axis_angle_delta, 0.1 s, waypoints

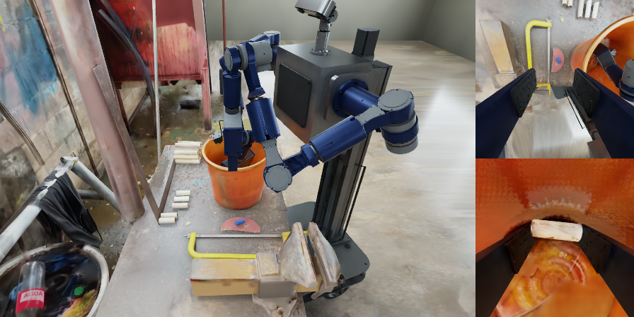R 295 -119 29, 18 -37 -91, -90 -44 1, 57. L 369 174 350, -4 -14 -99, -30 -94 14, 50. Camera 582 817 820, -28 -78 -56, -94 34 0

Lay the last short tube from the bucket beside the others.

right position: 0.3 0.0 4.1; rotation: -0.37 -0.85 -0.36 0.3; gripper: 1.7
left position: -0.1 -0.4 -0.1; rotation: 0.92 0.38 -0.07 0.7; gripper: 5.0
